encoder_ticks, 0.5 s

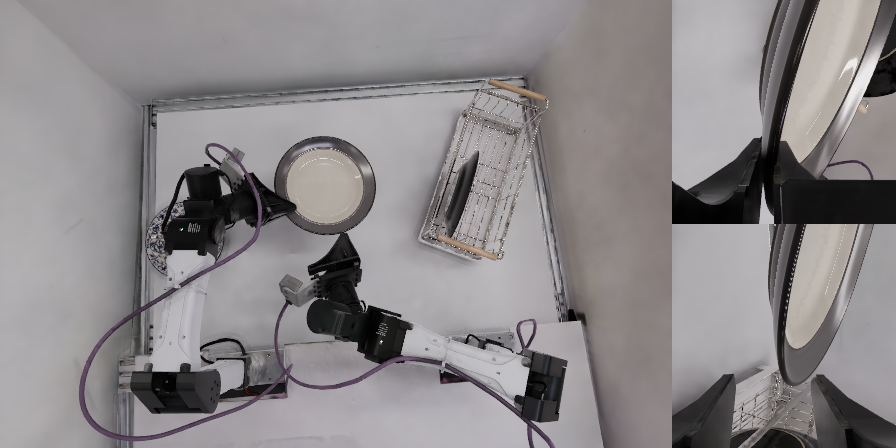R joints 69 96 77 -20 47 -50, 282 37 268, 87 23 -44, 46 -4 89, 41. L joints -5 95 84 -42 42 -43, 376 146 265, 38 -71 -60, 22 -56 80, 6. Camera 194 55 1031, 17 -1 -98, -7 -100 0
2835,3141,2924,1824,2588,1477,41,1993,3124,3008,1569,2528,1556,6

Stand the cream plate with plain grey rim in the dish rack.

2768,3219,2948,1904,2540,1423,42,1993,3124,3008,1569,2528,1557,0
